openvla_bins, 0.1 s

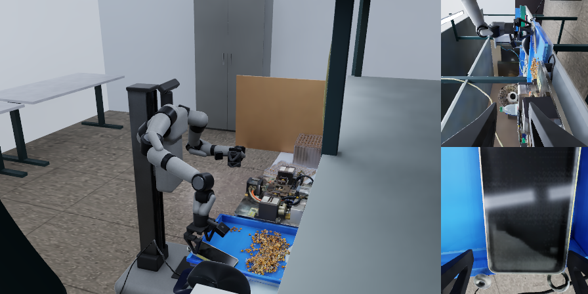R -69 361 1435, 1 94 34, -50 30 -82, 89. L 58 81 1943, -20 33 -92, -1 94 34, 31. Base. Camera 881, 0 -94 -34

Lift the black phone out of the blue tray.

125 129 124 128 128 130 253 128 128 128 128 128 128 87 128 128 128
